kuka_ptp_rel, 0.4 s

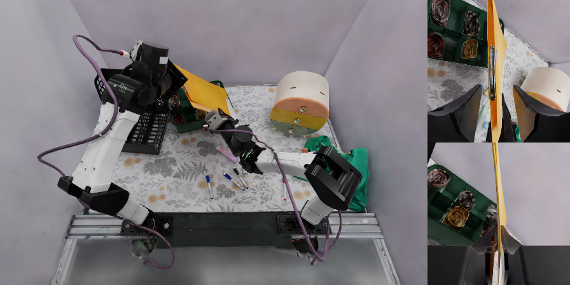R joints 51 96 51 52 22 -41, 375 17 247, 87 47 12, 30 -72 62, 5. L joints -28 90 118 -60 -21 -57, 373 147 395, 87 -5 -50, 31 -74 60, 41. Camera -129 24 849, 52 2 -86, 0 -100 -2

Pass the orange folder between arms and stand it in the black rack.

R: PTP_REL {A1 0.21, A2 0.05, A3 0.18, A4 -0.11, A5 0.21, A6 -0.03}
R: GRIP(0.0)
L: PTP_REL {A1 -0.32, A2 0.28, A3 -8.56, A4 7.39, A5 -0.09, A6 -1.18}
L: GRIP(39.9)
